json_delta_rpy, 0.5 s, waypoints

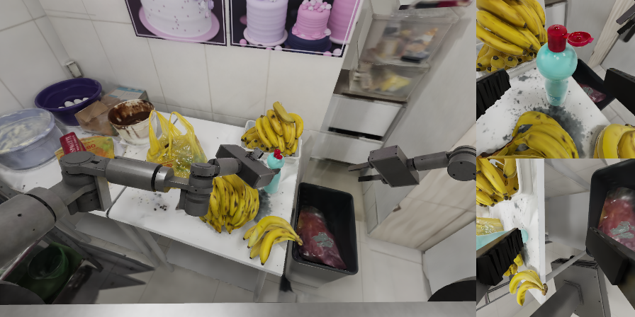R 581 -450 131, 36 59 -72, -18 -71 -68, 65. L 565 -97 218, 56 -60 -58, -73 -68 0, 96. Base. Camera 61 -1 807, 66 0 -75, -1 -100 0

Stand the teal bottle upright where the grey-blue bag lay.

{"right": {"position": {"x": 0.0, "y": -0.1, "z": -0.1}, "rotation": {"roll": -0.1, "pitch": 0.0, "yaw": 0.1}, "grip": 0.67}, "left": {"position": {"x": 42.3, "y": -47.1, "z": -40.7}, "rotation": {"roll": -0.3, "pitch": 0.0, "yaw": 0.0}}}
